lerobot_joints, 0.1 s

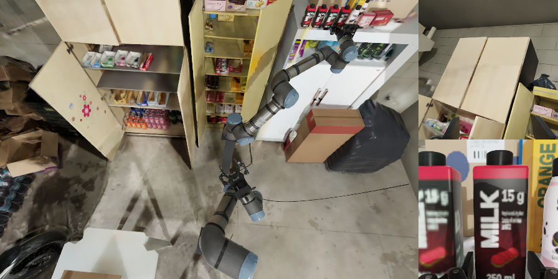R joints 128 -131 -33 -16 150 -1, -568 -1000 890, 13 -99 -1, -99 -13 0, 61. L joints -194 -84 -131 77 142 14, -7 89 755, 65 -63 41, -76 -56 34, 80. Camera -11 518 1725, 11 -48 -87, -98 -22 0
{"right_j1.pos": 127.9, "right_j2.pos": -131.4, "right_j3.pos": -33.4, "right_j4.pos": -16.2, "right_j5.pos": 149.6, "right_j6.pos": -1.1, "right_grip.pos": 70, "left_j1.pos": -194.5, "left_j2.pos": -83.9, "left_j3.pos": -130.6, "left_j4.pos": 76.8, "left_j5.pos": 142.3, "left_j6.pos": 13.7, "left_grip.pos": 91}

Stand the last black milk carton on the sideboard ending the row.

{"right_j1.pos": 124.0, "right_j2.pos": -127.1, "right_j3.pos": -40.6, "right_j4.pos": -13.3, "right_j5.pos": 153.5, "right_j6.pos": -1.2, "right_grip.pos": 69, "left_j1.pos": -194.5, "left_j2.pos": -83.9, "left_j3.pos": -130.6, "left_j4.pos": 76.8, "left_j5.pos": 142.3, "left_j6.pos": 13.7, "left_grip.pos": 91}
